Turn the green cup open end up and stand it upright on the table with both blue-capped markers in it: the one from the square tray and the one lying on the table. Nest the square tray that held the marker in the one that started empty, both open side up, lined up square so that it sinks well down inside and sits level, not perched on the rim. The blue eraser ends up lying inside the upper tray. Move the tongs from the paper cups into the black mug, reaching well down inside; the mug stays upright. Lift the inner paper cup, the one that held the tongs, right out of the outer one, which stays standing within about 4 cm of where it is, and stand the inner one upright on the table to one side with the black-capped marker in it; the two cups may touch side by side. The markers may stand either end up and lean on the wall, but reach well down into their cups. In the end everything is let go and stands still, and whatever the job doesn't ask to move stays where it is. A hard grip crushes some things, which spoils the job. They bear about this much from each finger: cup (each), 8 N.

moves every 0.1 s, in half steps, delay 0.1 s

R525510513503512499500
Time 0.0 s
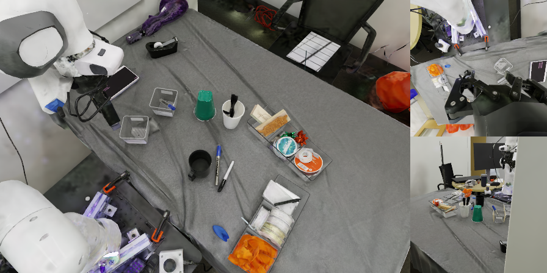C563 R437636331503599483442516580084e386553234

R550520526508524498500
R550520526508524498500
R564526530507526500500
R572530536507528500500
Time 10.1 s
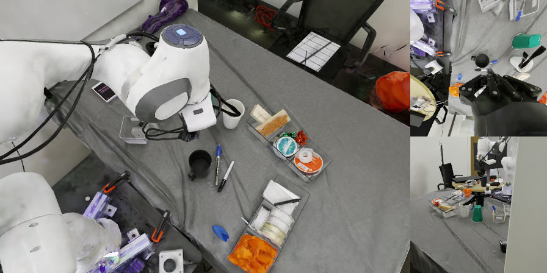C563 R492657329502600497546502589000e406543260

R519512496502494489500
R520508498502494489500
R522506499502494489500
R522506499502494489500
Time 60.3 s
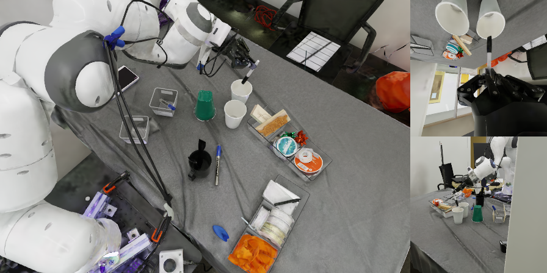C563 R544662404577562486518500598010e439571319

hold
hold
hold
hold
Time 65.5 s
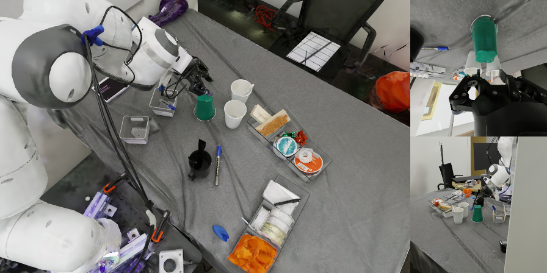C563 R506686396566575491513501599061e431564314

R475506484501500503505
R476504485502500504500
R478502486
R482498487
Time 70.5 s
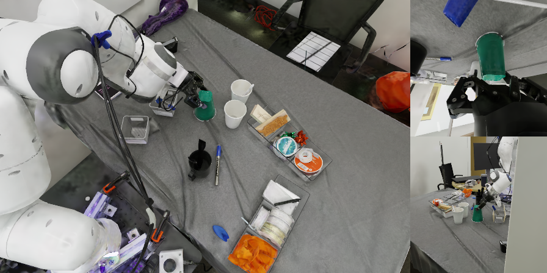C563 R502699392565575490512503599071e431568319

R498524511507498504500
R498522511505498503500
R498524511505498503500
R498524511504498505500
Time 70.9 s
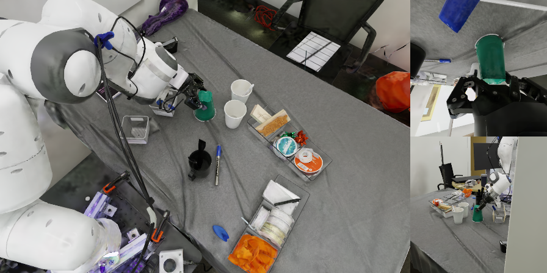C563 R502702392565575490513502599071e432570320

R498522511504498505500
R498520511507498504500
R498518511507498504500
R498518511507498504500
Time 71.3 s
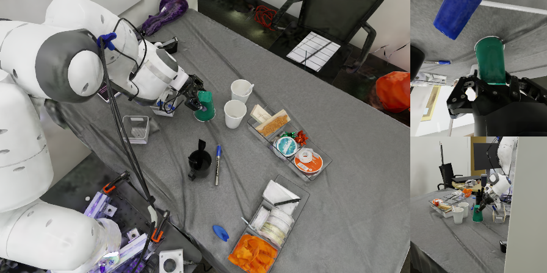C563 R502704392565575490513502599071e432571321

R496516510504498505500
R495516511504498505500
R495516511504498505500
R495518511504498505500
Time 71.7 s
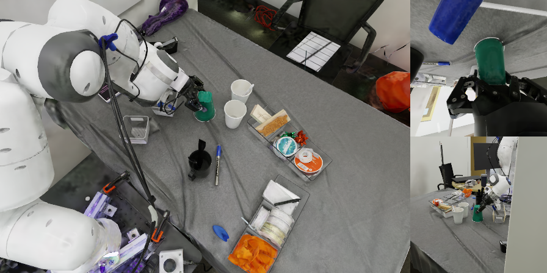C563 R503705392565575490513502599071e432572322

R496520510504498505500
R495522508504498505500
R495524508504498505500
R495528508504498505500
R495530508504498505500
R495532508504498505500
R500500500500500500500
hold
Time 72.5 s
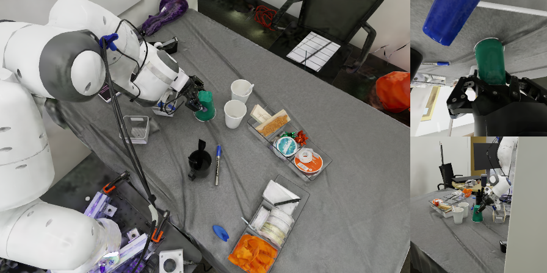C563 R503705393566575490512502599071e432572322

hold
hold
R498492499505504515500
R497482501510506530500
R500472504515508545500
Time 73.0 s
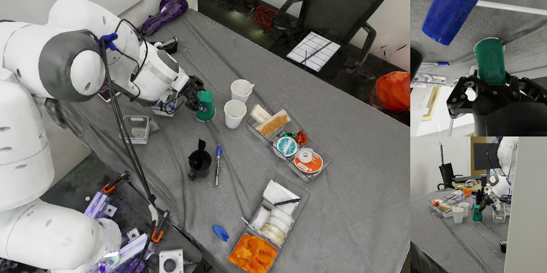C563 R503705393564576489514502599071e433572321

R504462509518508554500
R509458522520506555500
R511458535521506556500
R505466555523504554500
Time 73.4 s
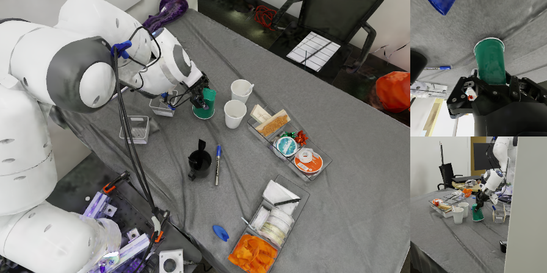C563 R505702394544589491520500598071e440569316

R500474571523504554500
R492480580522506552500
R487490584519508552500
R479498586519508552500
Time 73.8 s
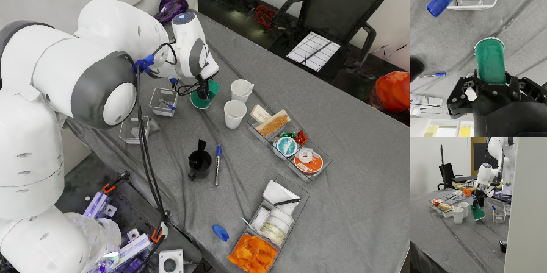C563 R505698402520598499525496597071e448570312

R476502587518508554500
R473504585518508554500
R469502582520508555500
R464504579523510554500
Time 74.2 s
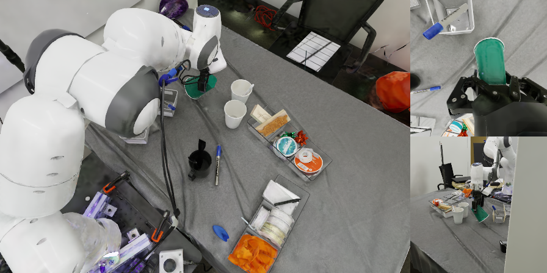C563 R499698412495600505531497595071e456577313

R462504575523510554500
R456508567523510554500
R456510559522510552500
R471504546518508539500
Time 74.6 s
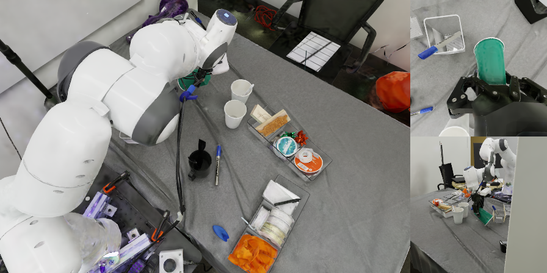C563 R491701421470595513536498593071e463586314

R479504534517508537500
R481502526516508534500
R482500522516508534500
R489496517515506528500
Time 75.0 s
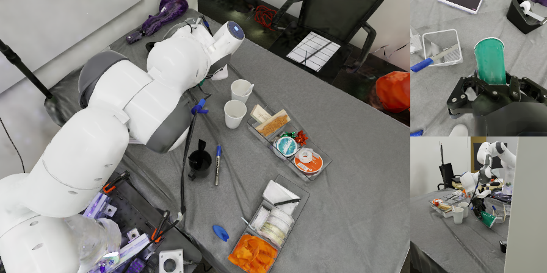C563 R486705424456587519540500592071e468593315

R498496515515506526500
R501494513514506523500
R504494512514506523500
R504494512514506523500
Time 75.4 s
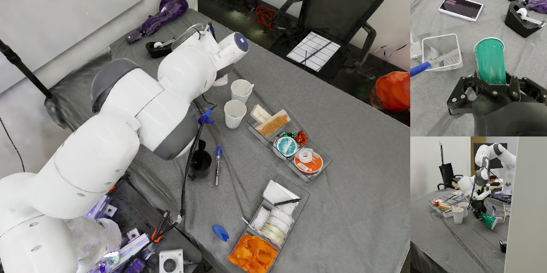C563 R483708424447582523541501591071e471597314

R506494513514506523500
R507492511512506522500
R509488513511506516500
R513482513510506511500
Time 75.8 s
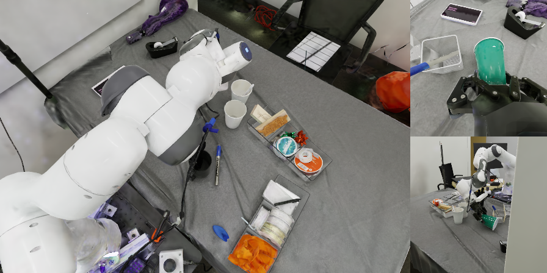C563 R482711424441576526542503590071e474601313

R513476513509504508500
R511472512510504506500
R511472512508504505500
R512474510508504505500
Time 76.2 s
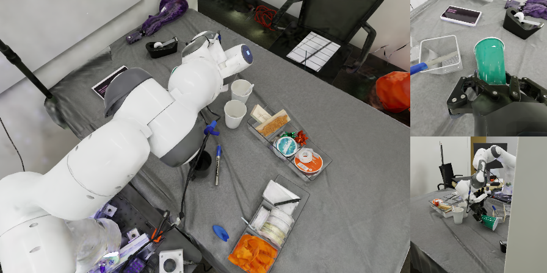C563 R482711425439575527543503590071e475603313

R513480506507502504500
R509488501
R504494500
hold
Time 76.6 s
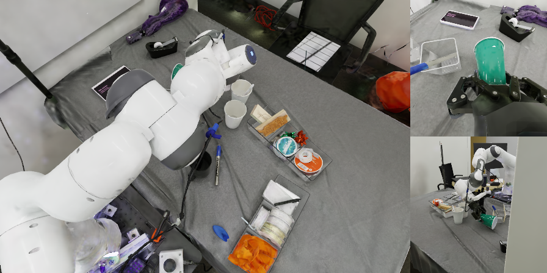C563 R484708426438573530544500590071e475603311

R496502502
R496502502
hold
hold
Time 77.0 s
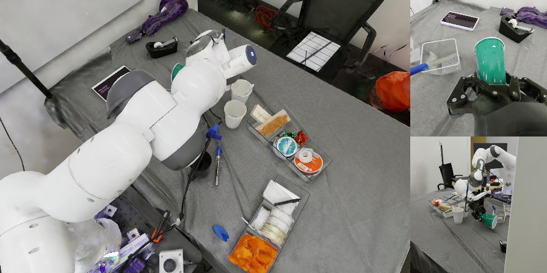C563 R484708426438572530544500590071e476603311

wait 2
R500516500
R499530502498500499500
R503542499
R508550498
R518550495
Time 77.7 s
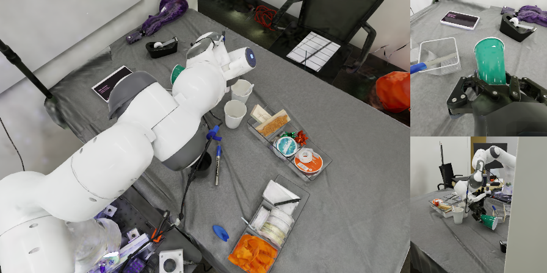C563 R483711426437572530544501590071e476605312

R526550493499502494500
R524536496499500494500
R517524499497500493500
R512514500497500493500
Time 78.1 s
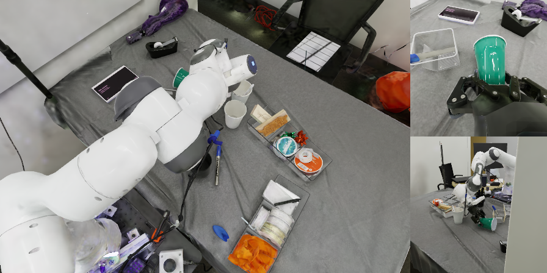C563 R485717425437571531545501589071e477609312

R507508500497500493500
R507506500497500493513
R507508497497500493513
R507506497497500493511
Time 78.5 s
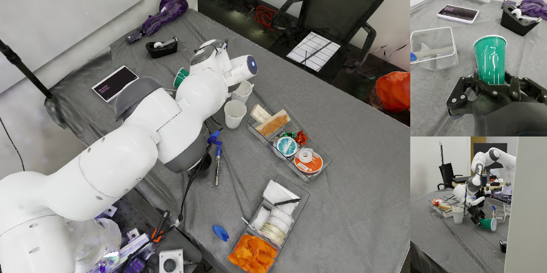C563 R485717425437571531545501589078e477610313

R507506497
R504502498
R504500498
hold
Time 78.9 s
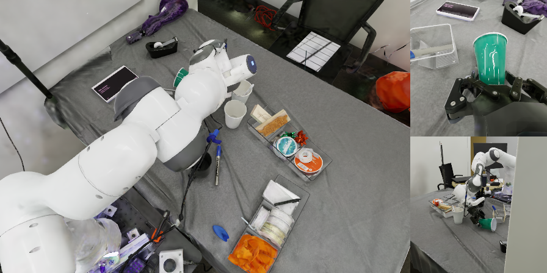C563 R486718425438573530544501590084e476610313

hold
R499498497
R498498496
R496500495
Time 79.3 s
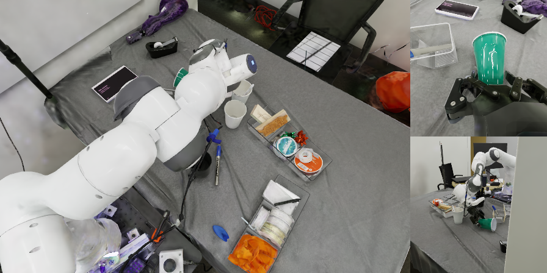C563 R486718425439573530545500590084e476610313

R496494495492500486500
R499490494485500472500
R498480496480498461500
R495472497477498455500
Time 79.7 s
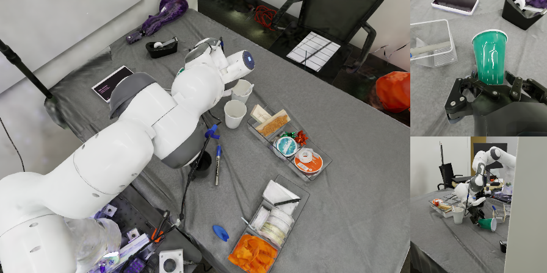C563 R487718425445579527545500589084e474606315

R497468493475498454500
R500470486475500454500
R506474480475500454500
R509476478475500454500
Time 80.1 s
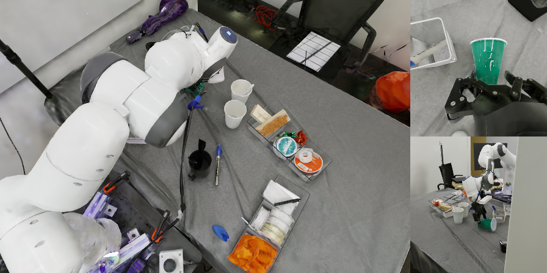C563 R488713426467593516545500589084e464596320

R510478476475500454500
R509478478475500454500
R508478479475498454500
R508480479477498455500
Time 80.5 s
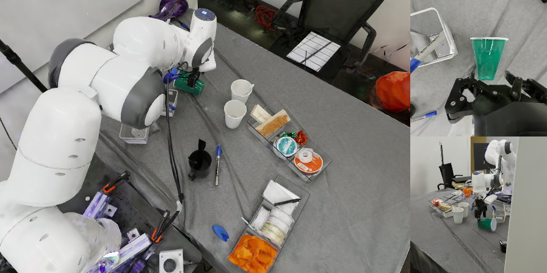C563 R491708424492600504545500589084e453588324

R509482478474498455500
R509484475473498457500
R508490472470500458500
R507496474470500458500
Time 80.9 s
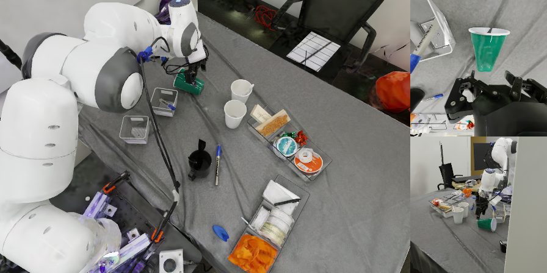C563 R494703422518598494545497589084e443585327

R501508479470500458484
R500520486470500458484
R497528493475498468486
R497534501483498482500
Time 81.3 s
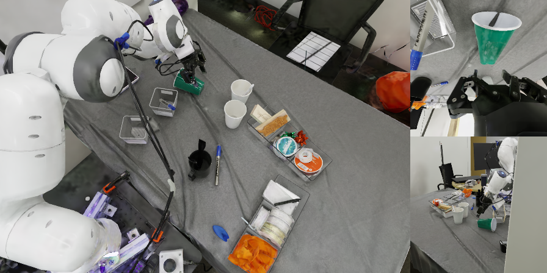C563 R495701419539590483545497589069e434585330

R498534503488498493500
R503528502490500496500
R502524501491500499500
R496524502491498499500
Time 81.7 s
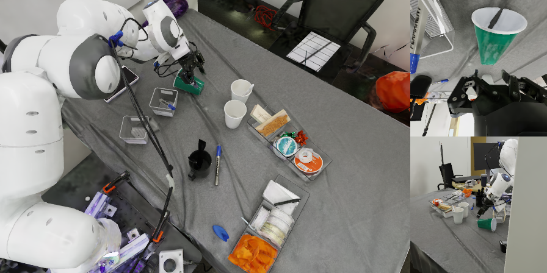C563 R496702419544587480546497589068e431587332

R494524506493498500500
R493518507
R493510507
R494500506
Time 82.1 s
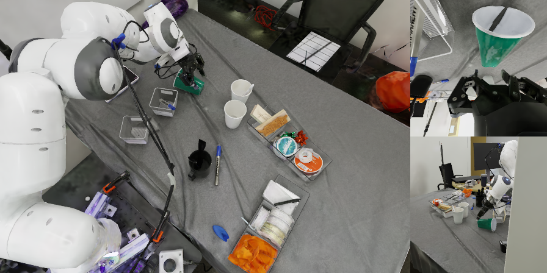C563 R496705419545586477546500589068e431590334

R498494503
R498494499
R500496496
R499498494
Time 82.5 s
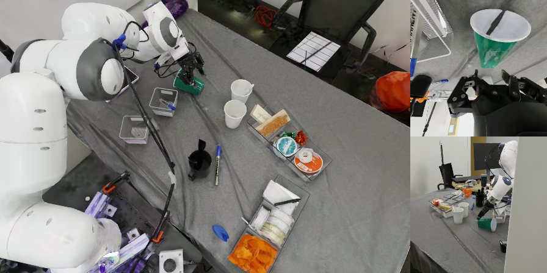C563 R495705420545586477545500589068e431591334

R499500494
R499500494
R499500494
R499498494
R498498496
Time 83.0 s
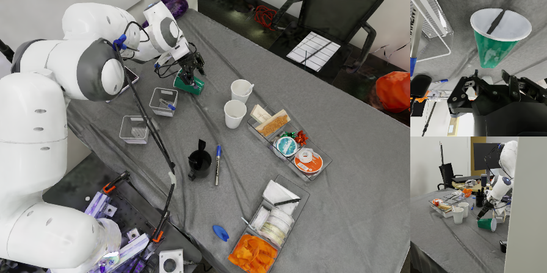C563 R495705420545586477545500589068e432591334

R498498496
R498498496
R498498496
R498498496
hold
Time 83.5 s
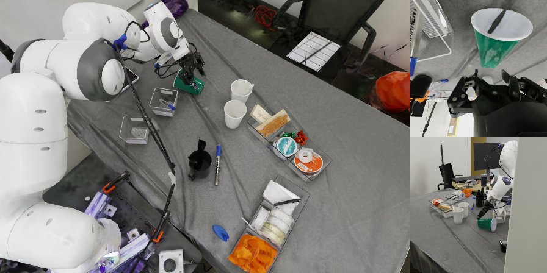C563 R495705419545586477545501589068e432591334

hold
hold
hold
hold
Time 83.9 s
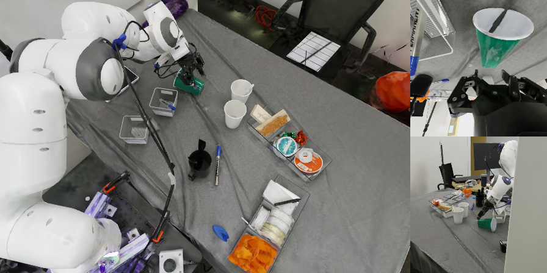C563 R495705419545586477545501589068e432590334

hold
R500506507
R498512511
R498514511
R499520513
R501524513500498500500
R503526514
R505530515
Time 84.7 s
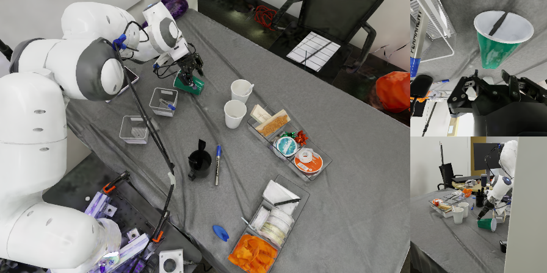C563 R494705419544587476545501589068e432591334

R505532518
R507530519
R506532520
R508532521
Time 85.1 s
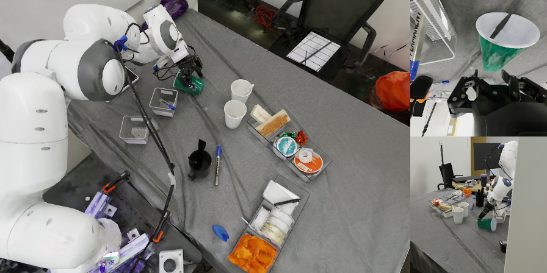C563 R494708418544587476544502590068e432592334

R508530521
R507530523
R502532523
R498530522
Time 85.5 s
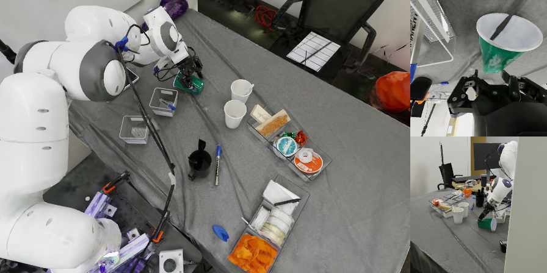C563 R494709419544587476544502590068e432593335

R492528524
R489528521
R488524523
R487518525
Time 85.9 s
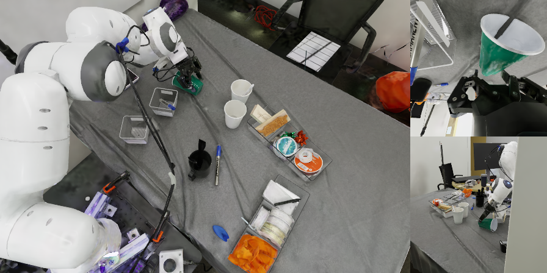C563 R492711419544587476543503590068e432594335

R488514526
R488512526
R487512525503502495500
R488512523503502495500
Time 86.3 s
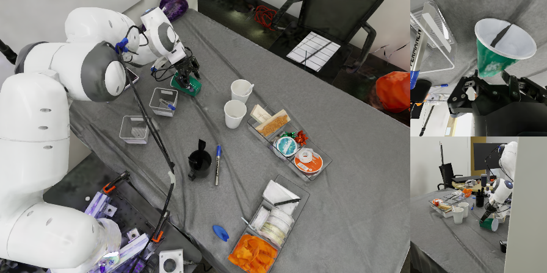C563 R490711421543587477543502590068e431594336

R486512522503504495500
R486512522
R490512520
R496516518
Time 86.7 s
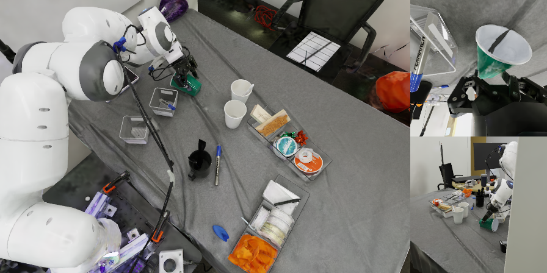C563 R487711422544587478542502591068e430594336

R499520516
R500524514
R499528516
R499532516
R499536516
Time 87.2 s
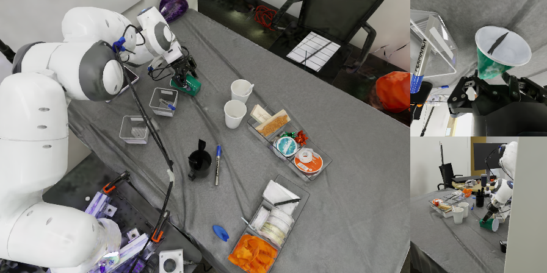C563 R487712422544587478543501590068e430594336

R499538516
R498540518
R500500500500500500500
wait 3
R500488500502494515500
R497476501504488531500
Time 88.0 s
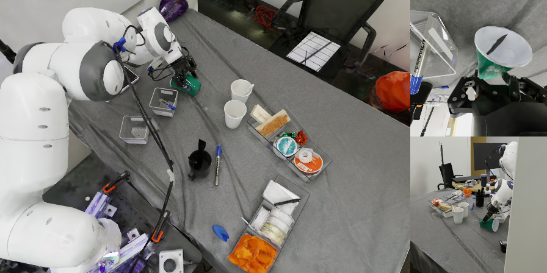C563 R487712422543587478542502591068e431594336

R507464497506484544500
R517454492507482549500
R530454479508480552500
R535460467508480552500
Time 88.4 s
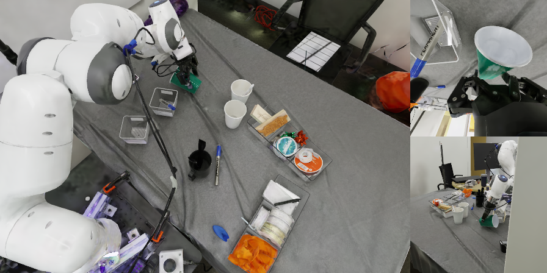C563 R488707422527595482534508594068e437590332

R534470453508480552500
R532476442506480554500
R525482431505480553500
R517484424505480553500
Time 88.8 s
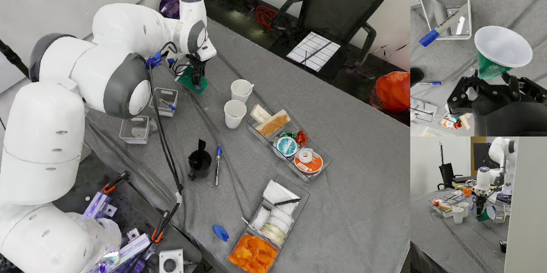C563 R495702415502599488521511597068e449585324

R509486418504480554500
R501488416504480554500
R496490417504480554500
R491492416505480553500
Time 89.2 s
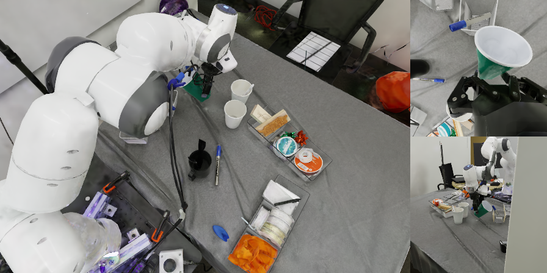C563 R499700403477597489506512599068e459583316

R484496419505482553500
R482498420505482553500
R477504424504482554500
R475508427505482555500
